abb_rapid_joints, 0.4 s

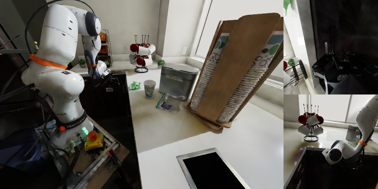R joints 20 33 18 -121 -79 126 53, 516 237 -84, 49 -47 -73, -54 49 -68, 32. Camera -71 -508 412, 68 49 -55, 59 -81 1
MoveAbsJ [20.3,32.8,17.8,-121.4,-79.2,126.4,53.0], vmax, fine, tool0;
g_MoveTo 32.1;

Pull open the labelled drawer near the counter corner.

MoveAbsJ [21.2,33.0,17.1,-120.5,-79.8,125.2,53.3], vmax, fine, tool0;
g_MoveTo 31.6;
